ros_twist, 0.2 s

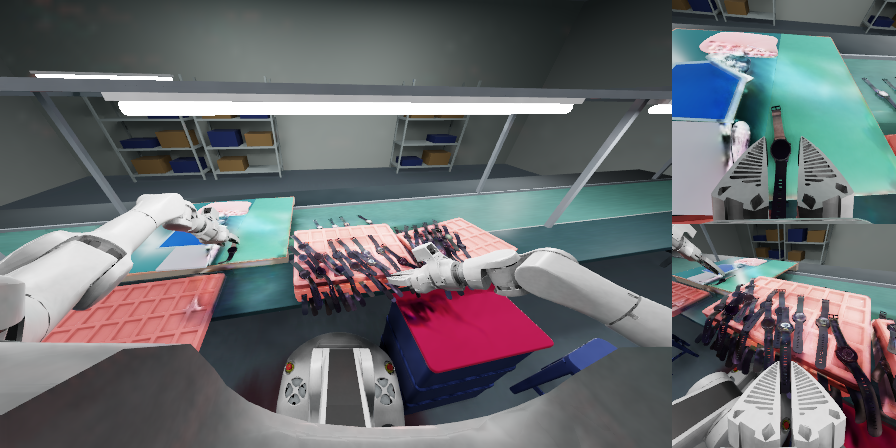R 235 -186 129, 54 46 -70, 62 -78 -4, 17. L 460 518 107, 59 5 -81, 16 -99 5, 58. Base. Camera -231 25 669, 84 0 -55, 0 -100 1

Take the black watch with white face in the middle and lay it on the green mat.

right_twist: {linear: {x: -0.027, y: 0.052, z: 0.174}, angular: {x: 0.40, y: 0.20, z: -0.09}}
right_gripper: {position: 0.004}
left_twist: {linear: {x: -0.008, y: -0.034, z: 0.163}, angular: {x: -0.49, y: -0.14, z: 0.04}}
left_gripper: {position: 0.059}
cmd_vel: {linear: {x: 0.000, y: 0.000}, angular: {z: 0.00}}
